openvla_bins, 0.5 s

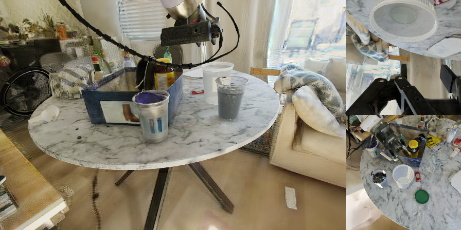R 114 -250 616, 50 22 84, -84 -11 53, 52. Camera 286, -6 -89 -46

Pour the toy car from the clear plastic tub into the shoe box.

128 129 129 128 128 127 173
